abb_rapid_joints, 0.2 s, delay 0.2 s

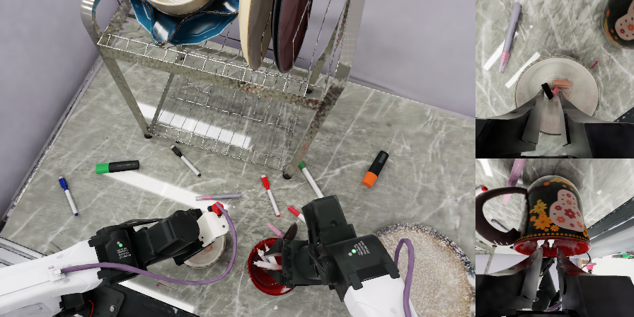R joints 32 92 67 -63 -16 105, 205 -76 109, -11 26 -96, -94 -33 2, 28. L joints -47 76 34 -12 -1 -1, 204 98 39, 43 -41 -81, -69 -72 0, 27. Camera 169 -9 760, 32 11 -94, 33 -94 0
T_ROB_R: MoveAbsJ [32.5,91.9,67.0,-63.0,-15.7,105.4], vmax, fine, tool0;
T_ROB_R: g_MoveTo 27.8;
T_ROB_L: MoveAbsJ [-46.7,75.8,33.8,-12.3,-1.4,-1.4], vmax, fine, tool0;
T_ROB_L: g_MoveTo 27.1;

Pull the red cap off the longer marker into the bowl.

T_ROB_R: MoveAbsJ [32.4,90.0,73.5,-71.3,-15.5,105.2], vmax, fine, tool0;
T_ROB_R: g_MoveTo 27.9;
T_ROB_L: MoveAbsJ [-46.3,68.7,41.4,-25.8,-0.2,0.3], vmax, fine, tool0;
T_ROB_L: g_MoveTo 27.4;
